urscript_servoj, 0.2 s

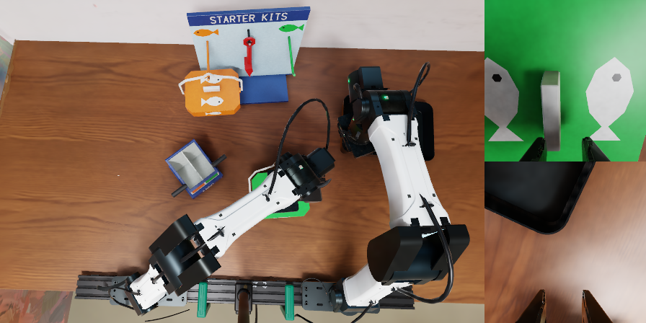R joints 4 112 100 -75 11 72, 385 -265 159, 6 -19 -98, -94 -34 1, 18. L joints -54 125 106 -74 0 31, 252 -80 93, -1 4 -100, -100 -9 1, 20. Camera 145 6 874, 25 1 -97, 3 -100 0
servoj([0.0758, 1.9509, 1.7404, -1.3089, 0.1953, 1.2626]) # right
rq_move(208) # right
servoj([-0.9345, 2.1798, 1.8443, -1.2841, -0.0045, 0.5326]) # left
rq_move(203) # left

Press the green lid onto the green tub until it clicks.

servoj([0.1442, 1.9649, 1.7420, -1.3111, 0.1975, 1.3291]) # right
rq_move(210) # right
servoj([-0.9342, 2.0015, 1.6663, -1.2441, -0.0009, 0.4950]) # left
rq_move(202) # left
